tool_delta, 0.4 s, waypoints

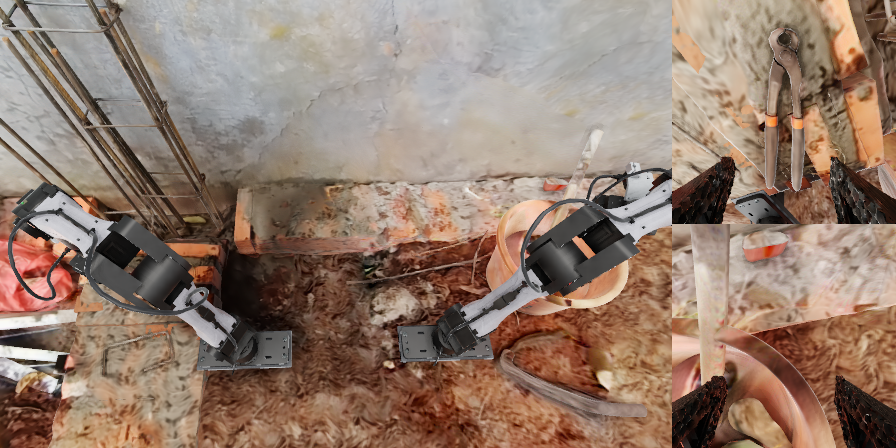R 608 791 430, 5 91 42, 98 3 -17, 76. L -471 830 327, 7 100 -3, 44 0 90, 66. Camera 948, 0 89 46, 100 0 0

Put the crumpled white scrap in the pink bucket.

R571548536504531486505 L500500500500500500501
